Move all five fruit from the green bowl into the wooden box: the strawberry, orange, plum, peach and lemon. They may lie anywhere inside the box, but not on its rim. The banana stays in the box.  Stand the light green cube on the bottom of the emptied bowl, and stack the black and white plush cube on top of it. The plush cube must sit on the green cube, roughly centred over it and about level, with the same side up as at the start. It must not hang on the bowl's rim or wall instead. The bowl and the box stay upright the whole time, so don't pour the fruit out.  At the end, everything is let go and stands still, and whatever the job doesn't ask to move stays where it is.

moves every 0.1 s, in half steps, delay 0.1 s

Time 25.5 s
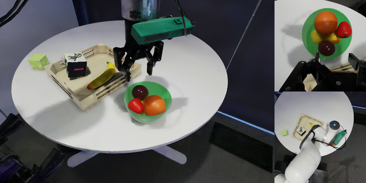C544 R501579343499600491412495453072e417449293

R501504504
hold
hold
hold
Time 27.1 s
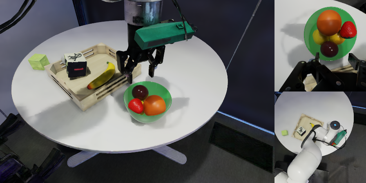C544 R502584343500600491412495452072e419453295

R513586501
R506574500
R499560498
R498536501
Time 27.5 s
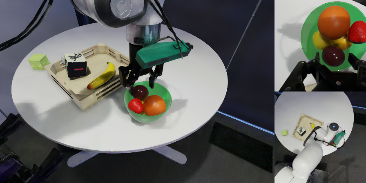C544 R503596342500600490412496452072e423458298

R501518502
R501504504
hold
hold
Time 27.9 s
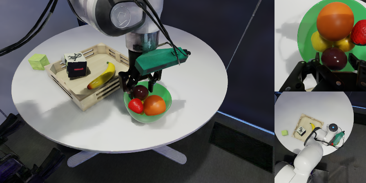C544 R502598343501600490413496452072e424460299

hold
R500500500499502498460
R502500499499502498460
R501500497499502498460
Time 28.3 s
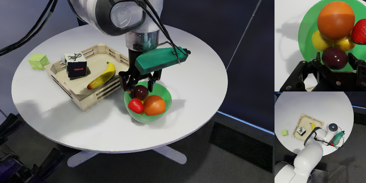C544 R502598343501600490412496452059e424460299

R501502497499502498460
R501502497499500498460
R499502496500500500460
R499502496
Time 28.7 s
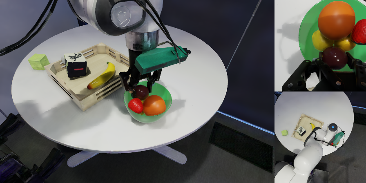C544 R503598343501600490412497452059e424460299

R499502496
R499502496
R499502496
hold
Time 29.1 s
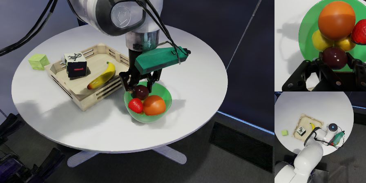C544 R503598343501600491412496452059e424460299

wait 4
R494478496
R489454493
R488420490
R482390486
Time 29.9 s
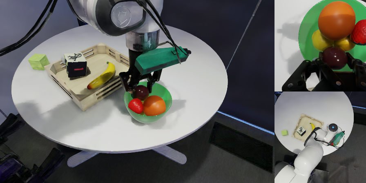C544 R503596343502600491412497452059e423457298

R457364510501504502490
R430348535501506504490
R405376583501508504490
R386410622501508504490
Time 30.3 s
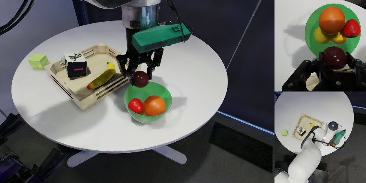C544 R500579348503600493411499454059e417451295

R372448641501510504490
R366476643500510504490
R368486638500510504490
R376486635500512504490
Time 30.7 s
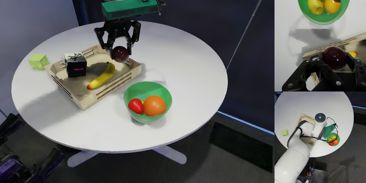C544 R480574370502600496410500457059e409447298

R383484636500512504490
R384484640501512504490
R388494645501512504490
R388502650499512503490
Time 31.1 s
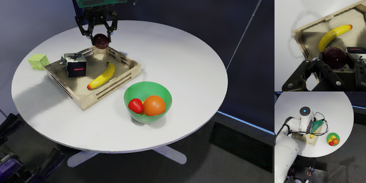C544 R461573391501600500408501462059e404449304

R407546644499510503490
R425584640499510503490
R459628601497508503490
R489656568496506501490
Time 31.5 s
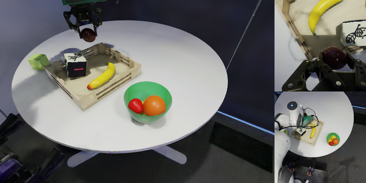C544 R447579407500600501406500466059e402456312

R505640536
R508612516
R505570507
R501540504
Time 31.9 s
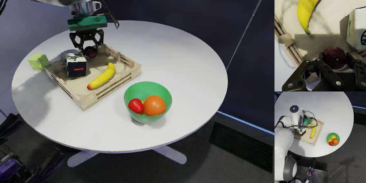C544 R445601410498600499406498467059e405468320

R503512507
R504498509
R504492509501500497520
R504492509501500497520
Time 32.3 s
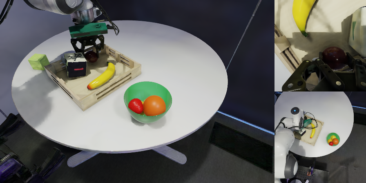C544 R445605410499600500405499467059e405471321

R503494507499500498520
R502494506499500498512
R501496504
hold
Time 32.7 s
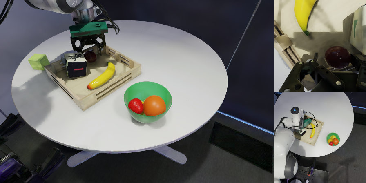C544 R446604411499600501405499468078e405471322

hold
hold
hold
hold
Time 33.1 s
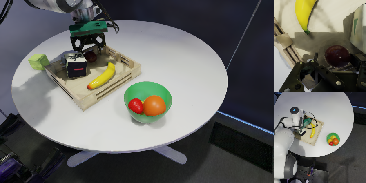C544 R445604411500600500405500467078e405471322

hold
hold
hold
hold
hold
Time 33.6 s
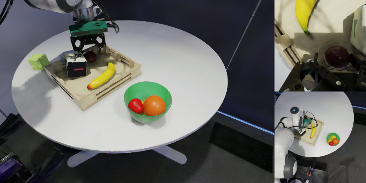C544 R446604411500600500405500467078e405471322

hold
R497478497
R495456491
R492426486
R490402478
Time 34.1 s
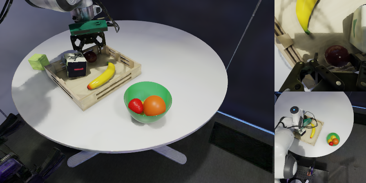C544 R446601411500600500405500467078e404469321

R496370455497510499500
R503350430497520497500
R534368397493538492492
R561394372489550489492
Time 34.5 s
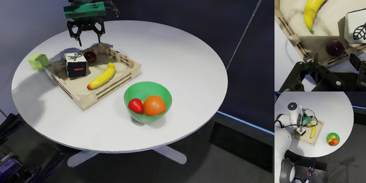C544 R449583408501600499403501476075e402460315

R575436348487560488495
R581466337487564488500
R578484329489564487500
R574488329489564487500
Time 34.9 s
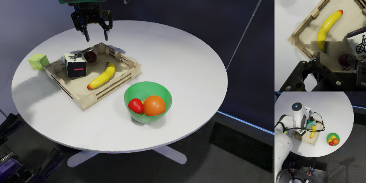C544 R465575388507599491401508508070e401451307

R570486328489566487500
R567482331491566486500
R565482332491566486500
R565482332491564486500
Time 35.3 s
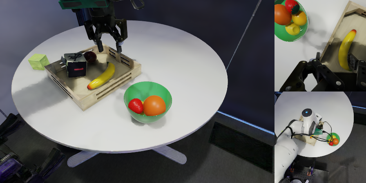C544 R480573364510598481410517540070e402447302

R565484332491564488500
R565488334491566488500
R566502342492562490500
R565516351492558490500
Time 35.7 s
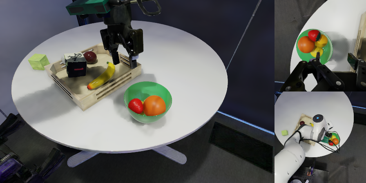C544 R493571340510596472430527567070e404445299

R546534391496538495500
R530552427497520499500
R505558462500508500500
R492556484
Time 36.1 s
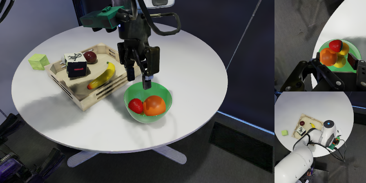C544 R501574325507594467443530576070e408446297

R489544498
R489530500
R490520502
R490516502
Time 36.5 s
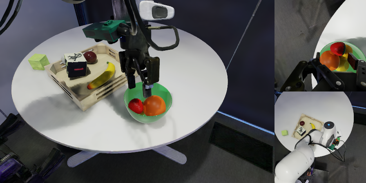C544 R501578324507594466443531576070e409448299

R488514502
R488514502
R487512501
R491508499
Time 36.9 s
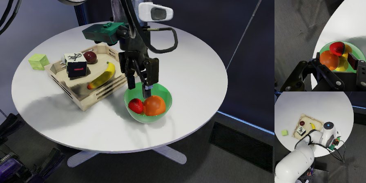C544 R500579325508594468443531576070e409448299

R493502498
R497498499
R497494499
R496494501
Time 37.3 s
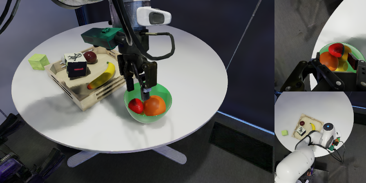C544 R500580324508595469443530577070e409448298

R496494501
R496498501
hold
hold
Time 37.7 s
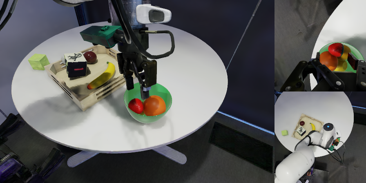C544 R499579325508595469443529577070e409447298

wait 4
R503520503499500498500
R506538504499500496500
R508562505
R510580505497502493500
R507580502498502494500
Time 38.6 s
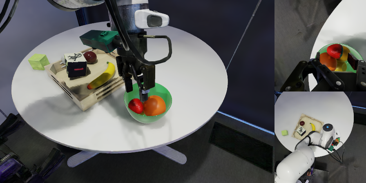C544 R499584325508595469443530576070e410449300

R506572498498502494500
R506548500
R509526501
R510512503
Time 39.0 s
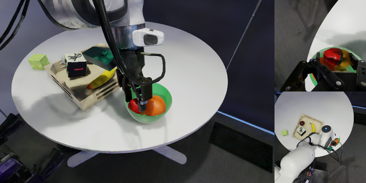C544 R498592324509594468443531576070e412453303

R510506503
R508506503
R507506502
R505506502497500499460
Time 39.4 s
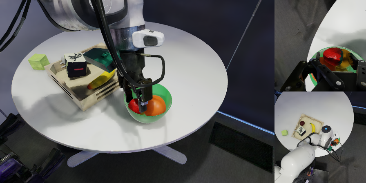C544 R499593325510594469444531577070e412453303

R504504500498500501460
R505502502498500501460
R505500502500500500460
R503498501500500500460
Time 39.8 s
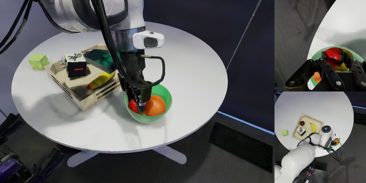C544 R499593325510594468444532577044e412454304

R500498500500500500460
R500498500500500500460
R500498500498500501460
R493476498
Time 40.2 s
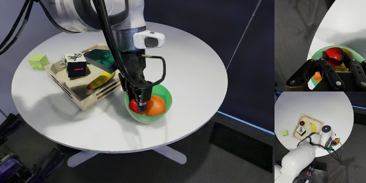C544 R499593325510594468444532577044e412454304

R487454499
R478424500
R471396502499500503490
R465390548506500504490
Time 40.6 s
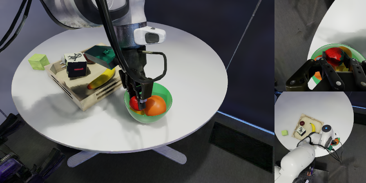C544 R499588326510595469445531577044e411452302

R459392588510500505490
R457428634515500507490
R456464666518500508490
R458496676519502510490
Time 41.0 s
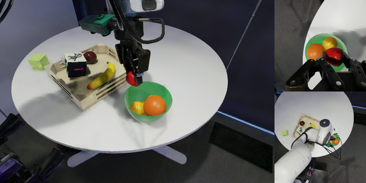C544 R495575344509597478444523580044e408448300

R462516675517502511490
R467528673516502509490
R472532673516502509490
R479552670516502509490
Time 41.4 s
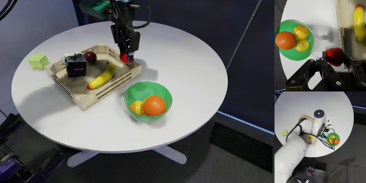C544 R489577371505599490444511582044e409454306

R485570668516502509490
R497606632514502508490
R507634598511502507490
R510626550506502504490
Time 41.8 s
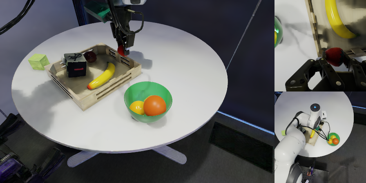C544 R485589392500600498444502583044e413466314

R510606520
R506572504
R498546501
R498518505
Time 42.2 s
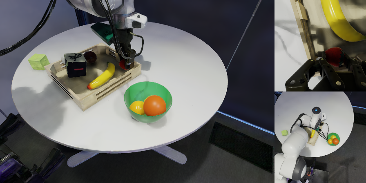C544 R485605392499600498445501583044e416476318

R498504507
R499496509504498499524
R498494507504498499524
R498494507504498499524
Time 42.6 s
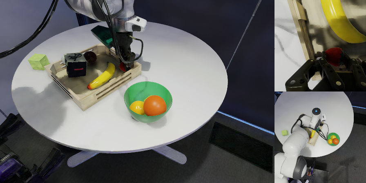C544 R485606393500600499445501583051e416477318

R499496503502498499516
R498496501502498499507
R497496499
R497498497
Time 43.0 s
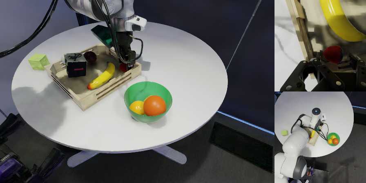C544 R486605394500600500445500584067e416477318

R496498495
R496498495
R496498495
R496498495
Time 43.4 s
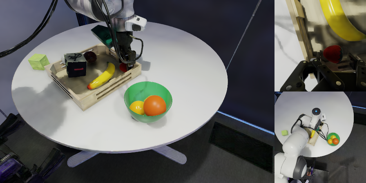C544 R486605394500600500444500583067e416477318

R496496495
R497496497
hold
hold
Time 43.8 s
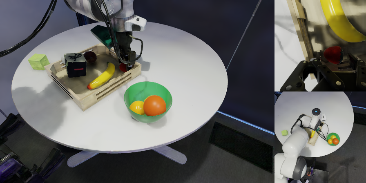C544 R485605393500600500444500583067e416477318

hold
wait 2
R497480497
R495458493
R492428484500508500500
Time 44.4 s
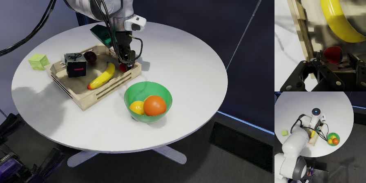C544 R485604393500600501444499583067e416474317

R491406476499516503500
R503394441498546505518
R517392410497572508518
R536412380495588508514
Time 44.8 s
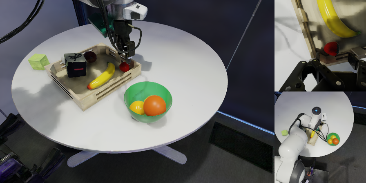C544 R487590390500600503458497591080e414466313

R547434365493596511505
R548456356494600513500
R547470354494600513500
R545476353496602512500
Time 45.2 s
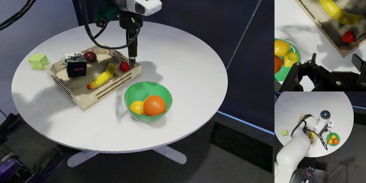C544 R496581370498600504504496600085e413457306

R543476355496602512500
R542474358498602511500
R543474360499600513500
R544484363499596513500
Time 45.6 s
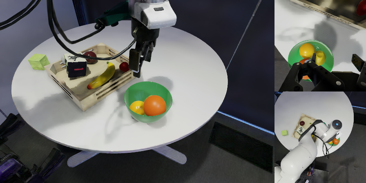C544 R505579348496600506551497586085e415453300

R546494367499594513500
R536514399498566511500
R526530432497540510500
R509536467498520507500
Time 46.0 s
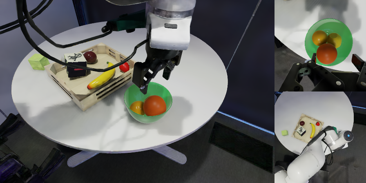C544 R512579329495600508578499562085e417451296

R498540490498512505500
R498534501497508503500
R502524506496506501500
R509516507497506499500
